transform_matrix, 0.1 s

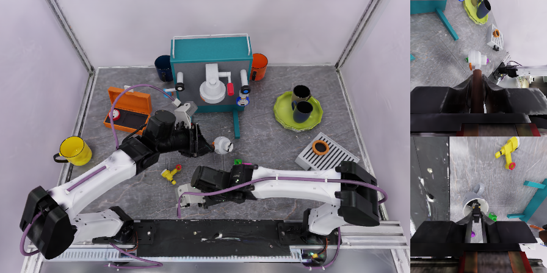R 114 2 102, 21 37 -91, 93 21 30, 19. L 225 25 196, 40 -78 -48, -48 -63 61, 22. Camera -162 11 952, 49 3 -87, 1 -100 -2
right matrix: -0.301 0.931 0.208 0.114 0.906 0.210 0.368 0.002 0.299 0.300 -0.906 0.102; gripper: 0.019
left matrix: 0.779 -0.479 0.404 0.225 0.017 -0.628 -0.778 0.025 0.626 0.613 -0.481 0.196; gripper: 0.022

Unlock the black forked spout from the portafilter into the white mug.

right matrix: -0.296 0.934 0.201 0.113 0.906 0.207 0.370 0.002 0.303 0.291 -0.907 0.101; gripper: 0.000
left matrix: 0.780 -0.479 0.403 0.225 0.016 -0.628 -0.778 0.025 0.625 0.613 -0.482 0.196; gripper: 0.000
